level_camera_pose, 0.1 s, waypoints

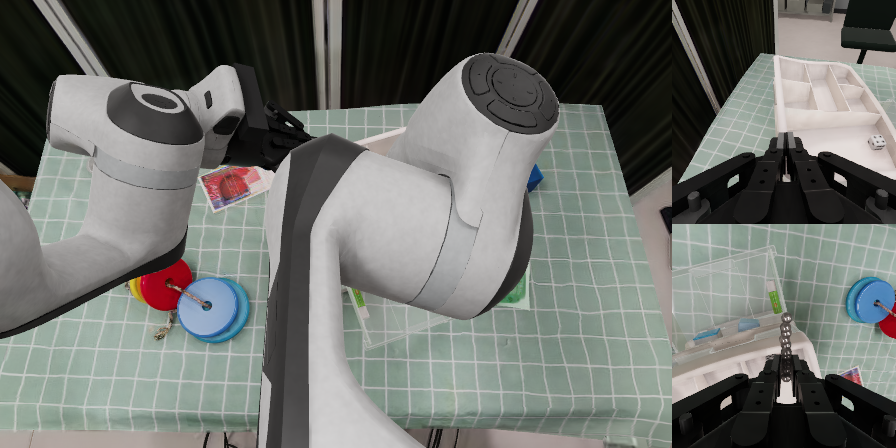R 54 568 220, -19 98 8, -98 -18 -8, 9. L -21 584 356, 80 56 21, 26 0 -97, 1. Camera 847, 1 93 38, 100 -1 0
R513642305481598508402482492009 L495646339580556521526500403001

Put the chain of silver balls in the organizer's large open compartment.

R508647320482598506402482489000 L495648338579557521526500403000
